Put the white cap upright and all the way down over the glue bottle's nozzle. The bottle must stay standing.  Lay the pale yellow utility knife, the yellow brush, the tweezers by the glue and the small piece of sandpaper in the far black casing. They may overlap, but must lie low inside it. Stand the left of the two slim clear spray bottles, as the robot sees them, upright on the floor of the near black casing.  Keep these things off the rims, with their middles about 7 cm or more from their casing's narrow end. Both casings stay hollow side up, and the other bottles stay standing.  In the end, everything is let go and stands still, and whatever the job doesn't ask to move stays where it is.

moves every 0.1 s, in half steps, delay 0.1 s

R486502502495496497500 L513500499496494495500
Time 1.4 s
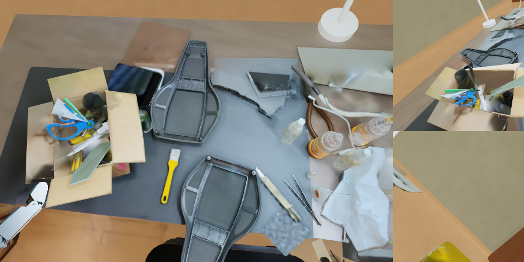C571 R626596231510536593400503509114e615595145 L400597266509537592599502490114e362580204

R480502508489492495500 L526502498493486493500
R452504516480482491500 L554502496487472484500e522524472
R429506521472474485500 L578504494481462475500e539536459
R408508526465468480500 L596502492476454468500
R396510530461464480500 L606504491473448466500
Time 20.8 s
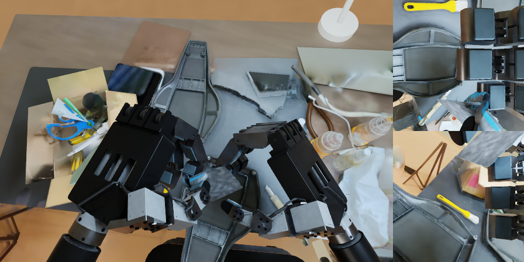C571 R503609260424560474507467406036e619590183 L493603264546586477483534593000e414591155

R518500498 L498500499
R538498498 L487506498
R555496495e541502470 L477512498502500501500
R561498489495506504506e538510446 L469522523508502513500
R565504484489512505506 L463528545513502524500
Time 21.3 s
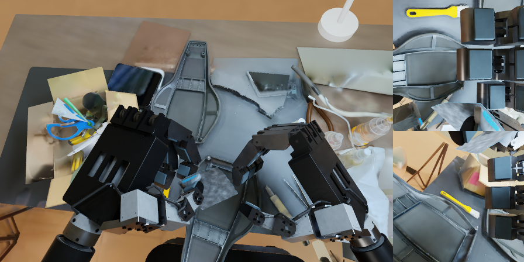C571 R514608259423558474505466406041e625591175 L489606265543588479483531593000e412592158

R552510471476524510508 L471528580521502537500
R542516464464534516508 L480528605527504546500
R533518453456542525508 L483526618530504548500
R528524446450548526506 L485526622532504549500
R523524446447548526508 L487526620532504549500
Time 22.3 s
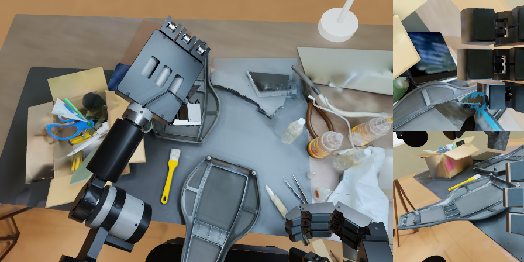C571 R534619236403518518478407472075e592588122 L478623322459587527491466594000e439579193

R521538456448550525509 L499526536508502510500
R519546459448550525507 L502516514
R517546465454544524500e447486524 L499508504
R516546470459540520500e471502538
R509534480471528514500
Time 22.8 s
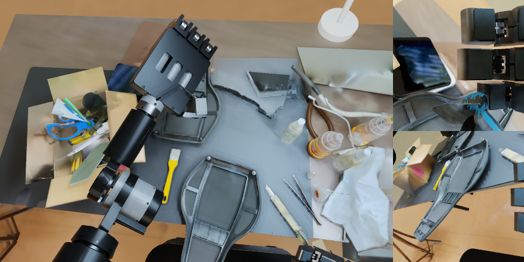C571 R539630226414513549496402519084e573579119 L479628327456585530493464593000e442573202

R506520487483518507500
R503508495492508504500e504508515
Re513512509
hold
hold
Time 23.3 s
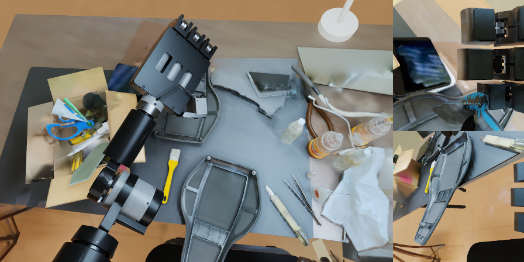C571 R540634224419514557504405530084e571581124 L479628327456585530493464593000e442573203

hold
R501518498 L499508502502500501500
R504536498 L497516505
R507568497e547530516 L495526504
R508592499e559538524 L493534503
R514580515 L499528487497498500500
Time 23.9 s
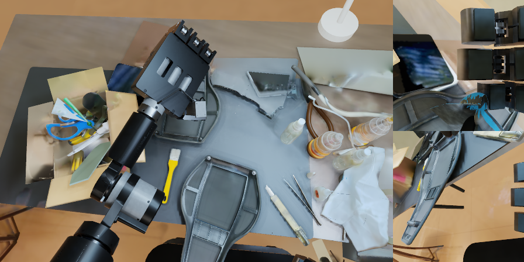C571 R541645223419514557505405530084e575584126 L478633327455584531494463593000e441572204

R511558530 L505522472493500500500
R509532550 L509518462492500501500
R507510566e505516562 L507516459492500501500
R506508558e505514555 L510520458488500499500
R507512549 L510526461486500500500
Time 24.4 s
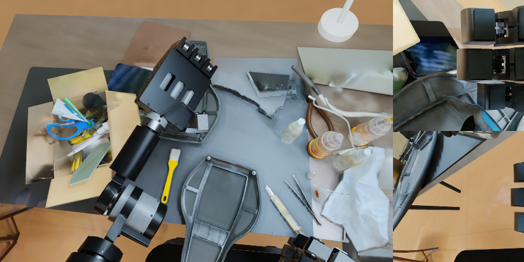C571 R544655235419514557505405530084e580589137 L479638319455586524493469595000e442574199

R503518527 L507526469486500500514
R501522506 L504522476487500501513
R498520499502502501500 L501512488493500500518e487510494
R500518500 L500504497497500500512e487510498
R499508492500514500500 L501500496500500500506
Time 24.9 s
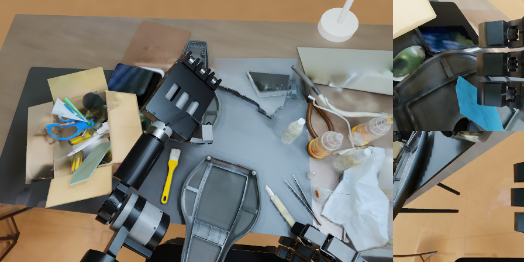C571 R544661240420513558506404529085e579589142 L481642313456589516493479598029e442577194

R497502483498526499500 L502500490
R493502478497528500500 L509488480
R492500477499528502500 L515476472
R496492485500516500500 L526442477
R497482490 L535410485
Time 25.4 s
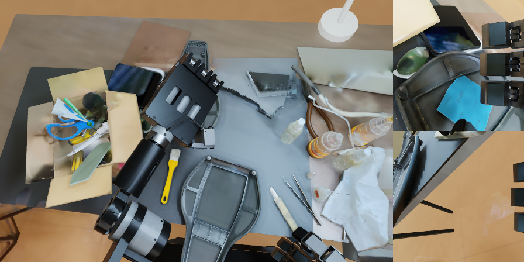C571 R543660235435513575513405527084e575587141 L483637308456589514492480598030e441579189

R503478485496482502485e534514483 L527428492
R507476480494464505485e557522474 L520448497
R511484484494464505484 L508476499
R512492486494466505481 L500496500
R509498501497480505490 Le491504506
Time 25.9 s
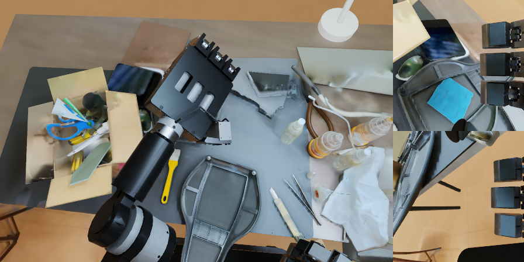C571 R543655231416514553507407535051e581590137 L489624307456589516492479597030e438581187

R508504513499496502486
R501504513e480492501
R500502510e476490496
hold
hold
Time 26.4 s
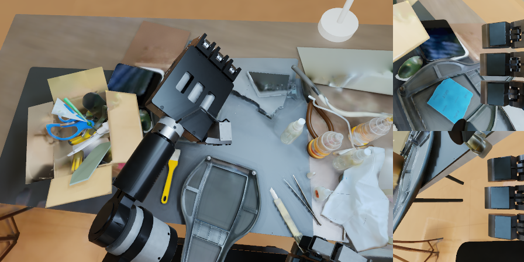C571 R545656234415513551507407536036e582590138 L489624307456588516493479598030e437582187

hold
hold
hold
hold
hold
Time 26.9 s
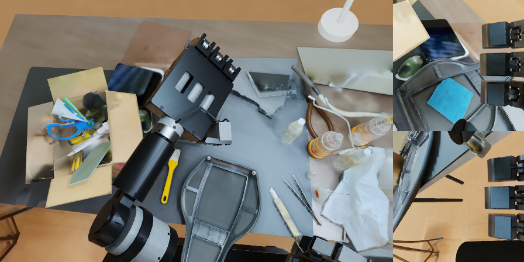C571 R545656234415513551507407536036e582590139 L489624307456589516493479598030e437582187

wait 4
R499502504497500500500
R499502509495500504500
R501502513492502504496
R500504517491502506500
R500502514494500505500e478492514
R501502506e477490501
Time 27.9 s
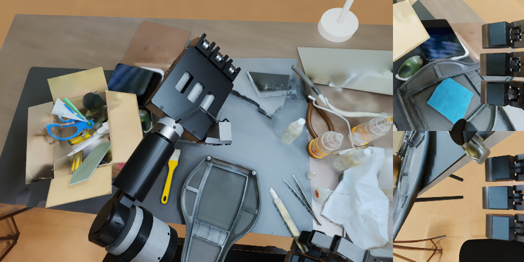C571 R545657237415514550510410542032e580590142 L489624307456589516493479598030e437582187

hold
hold
hold
hold
R500500500500502500490
R500500500500504500490
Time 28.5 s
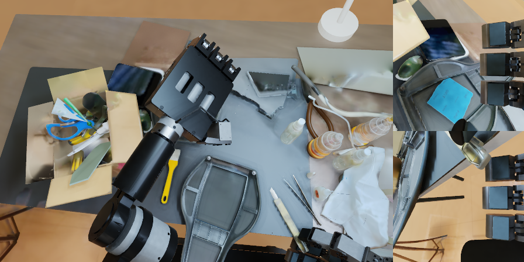C571 R545657237415513551511410542026e578589142 L489624307456589516493479598030e437582187

R500500500500508500492
R502500501500510500490
R500500500500510500490
R500500500500512500490
R498500499498510499500
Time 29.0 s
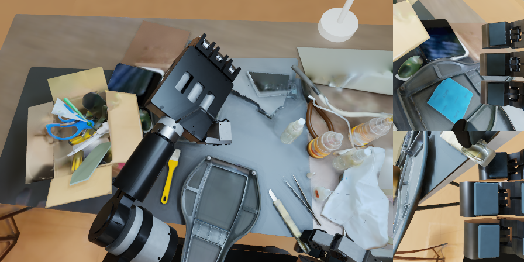C571 R545657238420513558515409540000e576588142 L489624307456589516493479598030e437582187

R500500497498506499500
hold
hold
R500494500
R501488498
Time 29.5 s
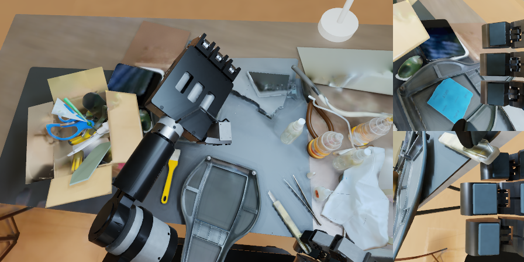C571 R546657237421514560515410540000e575587142 L489624307456589516493479598030e437582187

R501476496
R500466497
R500470497
R500480497
R500492500
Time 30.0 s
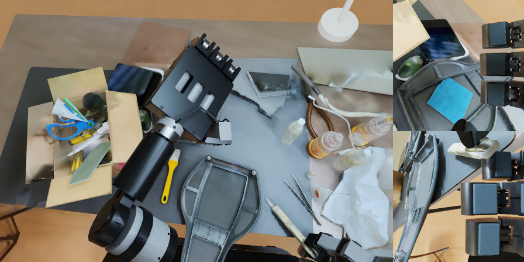C571 R545650236421514560515410541000e574586141 L489624307456589516493479598030e437582187

hold
hold
hold
R500490500
R500480500
R500462500
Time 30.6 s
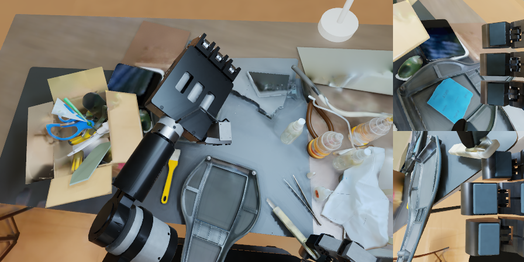C571 R545649236421514560515410541000e573586141 L489624307456589516493479598030e437582187

R500446500
R491442506508496499500e508506503
R482442512515488496500e520512502
R468452521527476490500
R457462531539470486500
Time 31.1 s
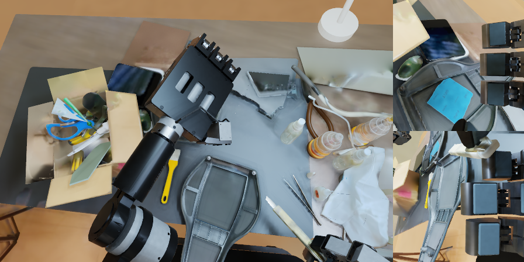C571 R541633239416510554509405531000e576588141 L489624307456589516493479598030e436582187

R449468535545464485500
R445474533547462482500e564528510
R445472537549462483500e567526523 L502496490495500494500
R446474535547460482500 L504492481491498489500
R446470538549460483500 L502484460480496476506
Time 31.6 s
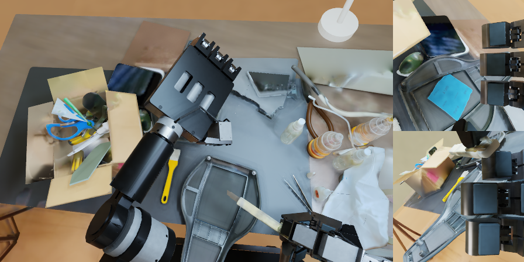C571 R527626247404506528491401492000e588593142 L490623306459590513491482598030e432583188

R448472536549460483500 L508478437470494462506
R456476535548460480500 L504474422463494455500
R463480535548460480500 L512468410459494444500
R474482533549460483500 L510466409457494443505
R479484529549460483500 L508460413457492446505
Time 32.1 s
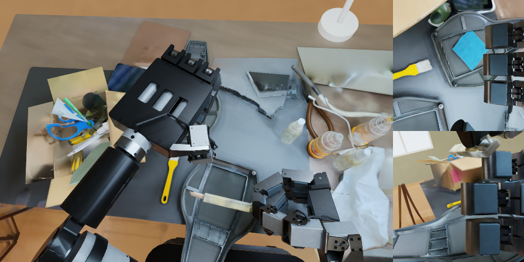C571 R514618257402518493490421440000e605595159 L493613284506597478487523596040e409590189

R484488530548460480500 L505462420461494451500e432510489
R483488532549460478500 L503462429465496456500e410504510
R487490532545464481500e529478581 L498478454480496473500
R488490528541468483500e515476572 L501498467489498485500
R490494518531476487500 L507508480493498493500e480500498
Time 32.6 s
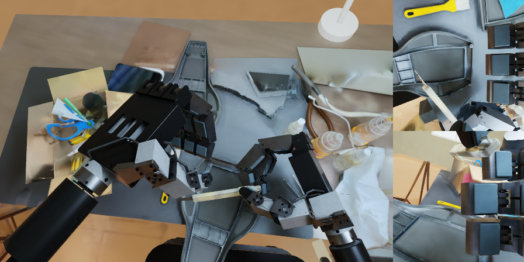C571 R509615264413540472507453412000e616592179 L495606268539580454496551586040e396592186

R494494513521484491500 L508514489e480496511
R497496508511494495500 L501508498
Re496504492
Re495506489
hold
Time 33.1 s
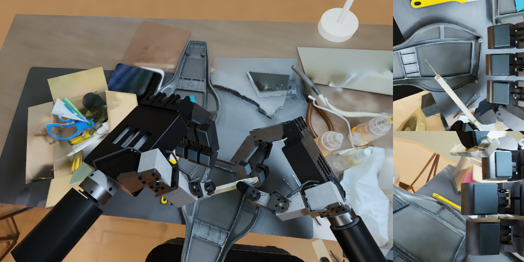C571 R509615266417547471510462408000e617589185 L495607267540579454495552585040e394592186

hold
hold
L507506497501502498500
L512512496
L519522491501502498500e499500502
L523532484500504497500e500500497
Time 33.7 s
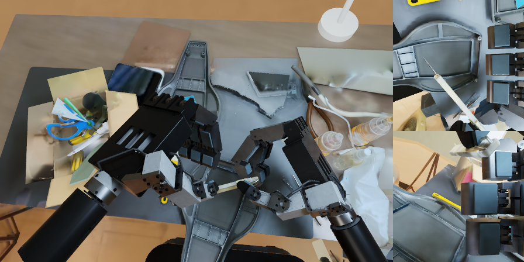C571 R509615266416547471510462408000e617589185 L498609266542578454497552585040e395592185

L516532487
L513526485
L507514490
L503506495
hold
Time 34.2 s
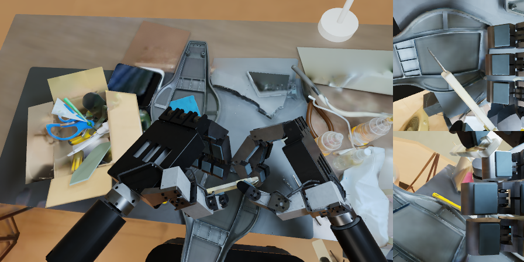C571 R509615266417547471511462408000e617589185 L501615263540579453499552586040e396593182

Le491498509
Le490498510
hold
hold
hold
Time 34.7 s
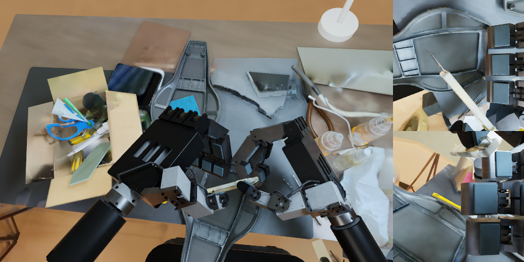C571 R509615266417547471511462408000e617589185 L501615263541579453499551586040e396593182

hold
hold
hold
L504506498
L505512496
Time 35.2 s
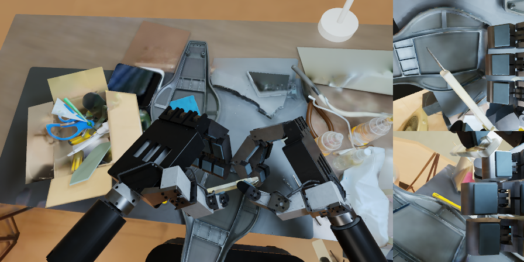C571 R509615266416547471511462408000e617589185 L501616263540579454498551586040e396593182

L506514495500498500491
L509514494500500500491
L505508496500500500489e502500501
L500502500500500500486
L498502503500500503491
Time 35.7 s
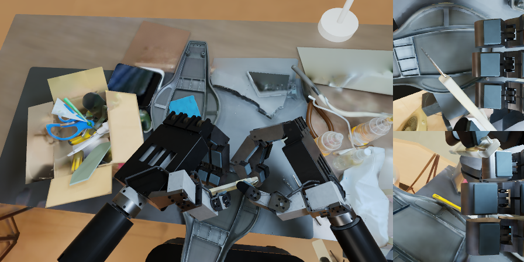C571 R509615265417547471511462408000e617589185 L502619262541579454498552586018e398593180

L500500503500500500490
L502500501500500500496
hold
hold
hold
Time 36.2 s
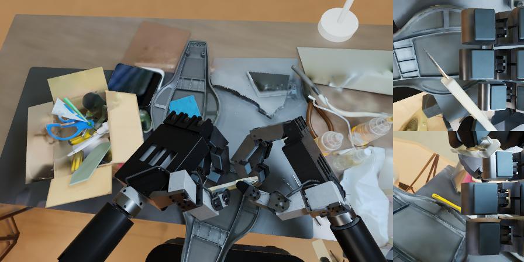C571 R509614266416546471511462408000e617589185 L502619262540579453498552586000e398593181

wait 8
R500500500500500500514
R500500500500500500514
R500500500500500500505
hold
hold
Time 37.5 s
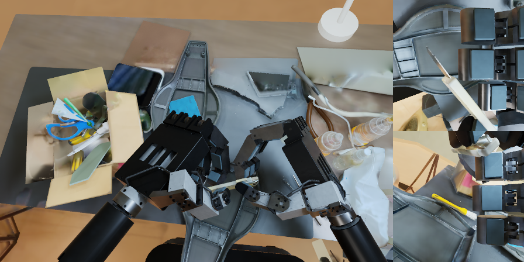C571 R509614266416546471511462408014e617589185 L502619262540579454498552586000e398593181

hold
hold
R500500500500500500514
R500500500500500500514
hold
hold
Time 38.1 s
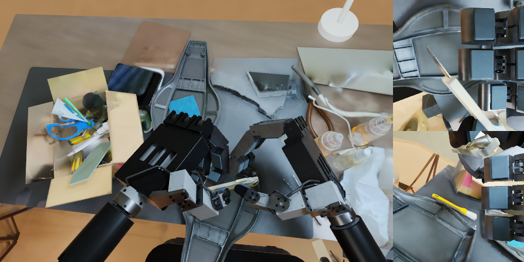C571 R509614266416546471511462408028e617589185 L502619262540579454498552586000e398593181

hold
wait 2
R500500500500500500508
R500500500500500500508
hold
hold
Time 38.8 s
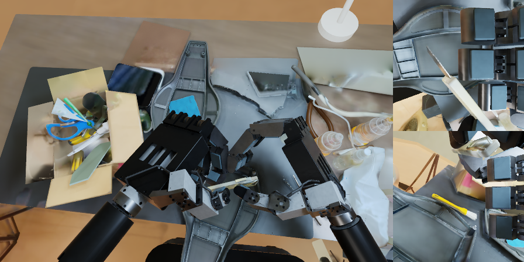C571 R509614266416546471511462408036e617589185 L502619262540579454497552586000e398593181

hold
hold
R509498501 L498500499
R517496504 L497500500
R534492507 L484506501
R549488507e540502482 L473512500503500502500
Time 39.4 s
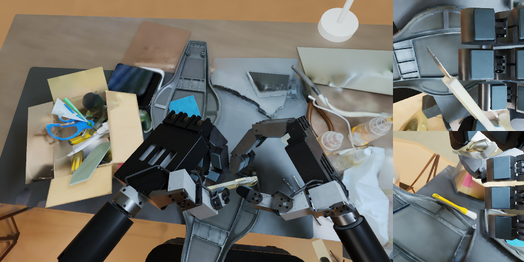C571 R512614266417547470511462408035e619590182 L501619262540579454498551586000e397593182

R551486497492506504507e535512454 L464516526511502515500
R546488483485512507507 L460520553517502524500
R528488461471524517507 L465518588526502536500
R509490438461532524507 L475516612532504545500
R507496434454538531507 L477514623536504547500
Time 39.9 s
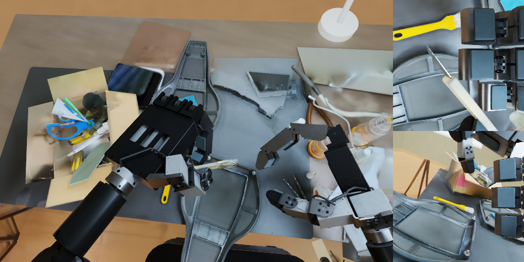C571 R522609260408533479500446416049e620593164 L492625279515594470488532594000e398590191

R508508433448542532506 L479514624537504548500
R516520445447544534507 L483512622536504547500
R524528456449544535506 L485506612533504540500
R513518475472524519500 L494508564520504527500e593490482
R515518479470526518506 L497522532509502521500e516484526
